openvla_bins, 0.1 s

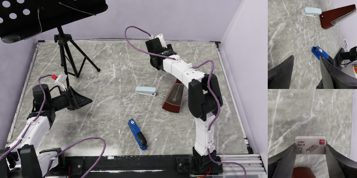R 182 -141 1049, 38 -28 88, 84 -28 -45, 56. L -211 49 914, 75 -35 56, 56 -11 -82, 51. Camera 952, 2 -53 -85

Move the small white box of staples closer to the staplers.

118 132 123 126 128 124 156 131 132 131 120 129 122 132
